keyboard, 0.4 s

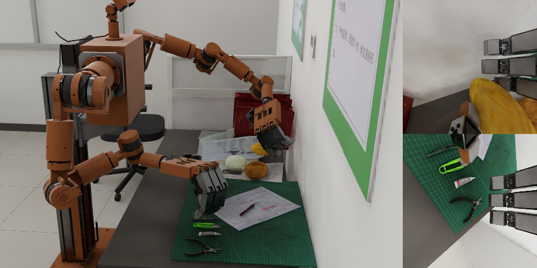R 11 761 1405, 0 100 -1, -4 1 100, 54, tips -134 -49 134, -154 -111 132, -132 -141 130, -108 -166 117. L 326 767 1977, 55 72 43, 58 4 -82, 39, tips -130 59 130, -153 123 121, -106 129 125, -82 154 114. Camera 866, 0 34 94, 100 0 0

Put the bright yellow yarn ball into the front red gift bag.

R> x1 L> a4 r22 e1 j1 x1
